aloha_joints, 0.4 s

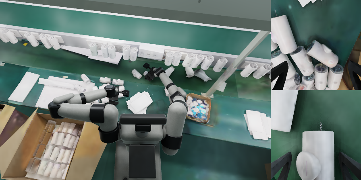R joints -35 13 -34 -63 2 40 -40, 595 -89 11, 30 39 -87, 79 -62 -1, 76. L joints -54 73 -74 -141 -6 58 -57, 304 178 134, 0 -1 -100, -100 0 0, 89. Camera -184 31 1177, 48 0 -88, 0 -100 0
[-0.949, 1.273, -1.300, -2.466, -0.096, 1.012, -1.001, 0.99, -0.619, 0.232, -0.585, -1.091, 0.027, 0.702, -0.702, 0.84]

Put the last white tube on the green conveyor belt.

[-0.949, 1.273, -1.300, -2.466, -0.096, 1.012, -1.001, 0.99, -0.619, 0.229, -0.582, -1.094, 0.024, 0.700, -0.688, 0.86]
